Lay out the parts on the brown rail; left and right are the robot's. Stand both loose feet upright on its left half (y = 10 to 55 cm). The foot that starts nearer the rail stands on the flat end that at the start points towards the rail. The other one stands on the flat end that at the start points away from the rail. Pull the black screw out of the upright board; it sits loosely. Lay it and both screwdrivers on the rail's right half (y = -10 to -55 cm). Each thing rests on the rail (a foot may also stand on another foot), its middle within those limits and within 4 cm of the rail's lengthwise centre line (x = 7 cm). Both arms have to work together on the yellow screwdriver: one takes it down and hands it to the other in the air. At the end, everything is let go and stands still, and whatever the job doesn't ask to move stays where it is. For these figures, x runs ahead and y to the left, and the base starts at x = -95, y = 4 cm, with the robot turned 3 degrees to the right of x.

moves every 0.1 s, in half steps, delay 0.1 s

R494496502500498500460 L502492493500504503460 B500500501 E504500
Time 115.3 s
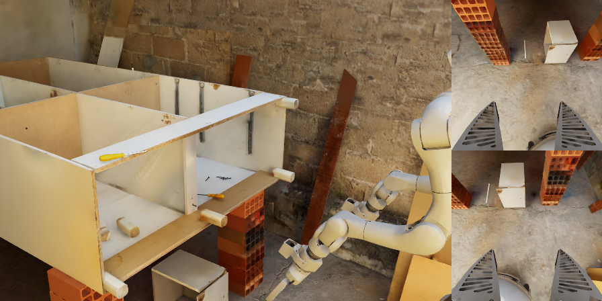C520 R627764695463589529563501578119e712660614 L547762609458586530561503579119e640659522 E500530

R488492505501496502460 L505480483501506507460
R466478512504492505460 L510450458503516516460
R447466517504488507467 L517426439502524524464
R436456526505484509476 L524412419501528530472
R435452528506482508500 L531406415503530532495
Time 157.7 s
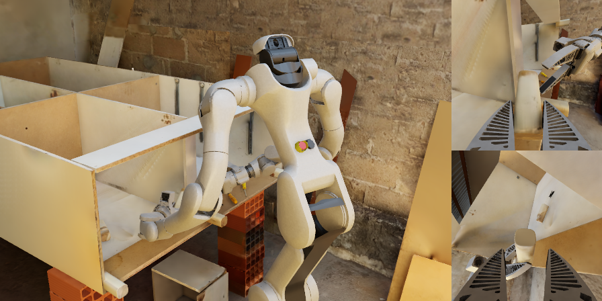C520 R468711708410527466509588547084e596660678 L459717699525525594596504474059e477648567 E500530

R445510483
R459506491
R476504497
R487500499
R494500501
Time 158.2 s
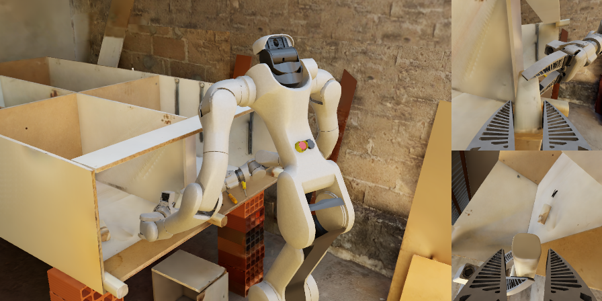C520 R459713705410527467509588547084e590660677 L459717699525525594596504474059e477648567 E500530

hold
hold
hold
R498500499503500499460
R498500499503500499460
R499500497500500500460
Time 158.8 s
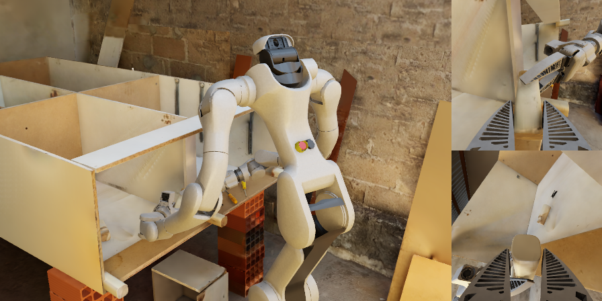C520 R459713705410528467509587548057e589660677 L459717699524525594596504474059e477648567 E500530

R502500497500500500460
R501500498500500500460
R501500498500500500460
hold
L500500500500500500524
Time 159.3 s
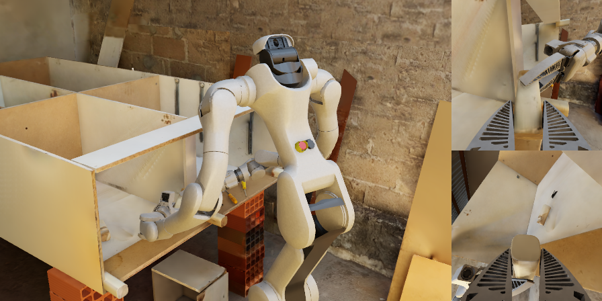C520 R459713705410528467509587548057e590660677 L459717699524525594596503474059e477647566 E500530

L500500500500500500524
L493494477500500500522
L487488457
R498500499503500499490 L470486430499496502500
R498502499506500499490 L458484416498494503500
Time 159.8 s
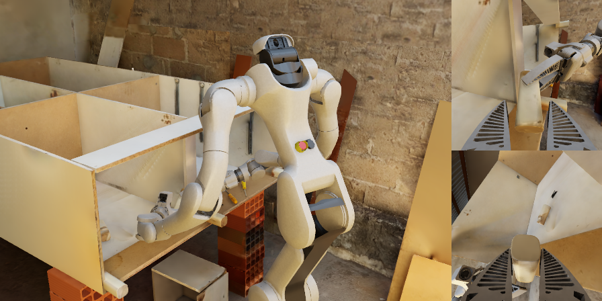C520 R459713705410528467509587548057e590660676 L455714692523524594597504475081e478645563 E500530

R494510506526498492490 L429504447490484508500
R488516512543498487490 L403522485485474512500
R482516515560498483490 L384534513483466516500
R482520515571498480490 L376538527482464517500
R479516515574498479490 L371536534483462516500
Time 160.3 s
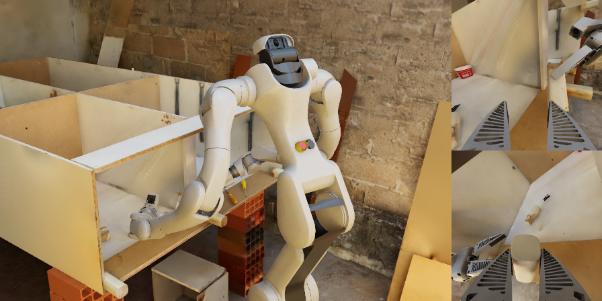C520 R455718705416551482518558580057e592661672 L430720688498537593599513497081e479643559 E500530

R477516519574498479490 L366532535483462516500
R478518517568496481490 L368532536483462516500
R480520518563498482490 L370532540483462516500
R485528517540500489490 L370530540483462516500
R491538511522500495490 L365528539484462518500
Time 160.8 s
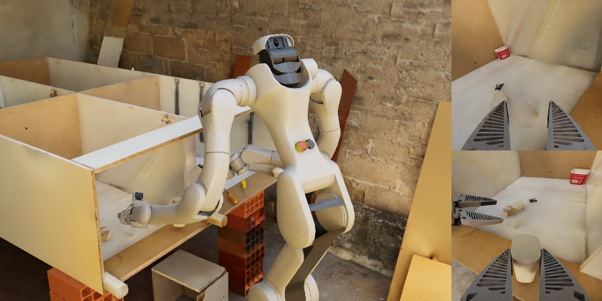C520 R451726705426567513521504598057e593661667 L396730697462549579592529526081e477649570 E500530

R495532516511500497490 L373530535485464517500
R493522507 L380528534484466514500
R495508509 L416518526489478510500
R495502504 L450506521496486507500
L477504507498494503500
